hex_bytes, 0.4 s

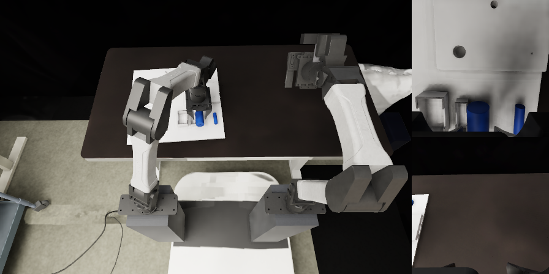R 287 612 528, -1 64 77, 100 1 0, 72. L -39 807 525, -2 99 17, 100 1 9, 44. Camera 848, -2 88 47, 100 2 0

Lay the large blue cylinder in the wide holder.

80080080080080080004F7FD8028398008008006A4
